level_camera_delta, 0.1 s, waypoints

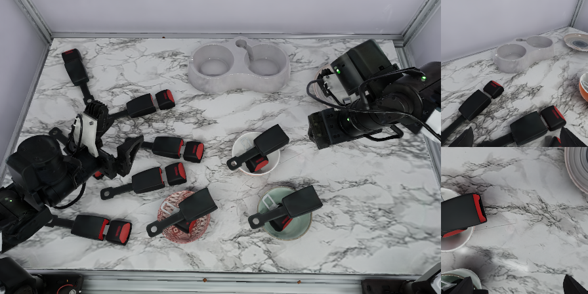R 220 546 307, -11 94 32, 96 1 29, 79. L -208 542 304, 51 31 80, 85 0 -53, 80. Camera 720, -1 90 44, 100 1 0

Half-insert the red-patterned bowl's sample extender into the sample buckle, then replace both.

R500501500500499500501 L497503501501499500501
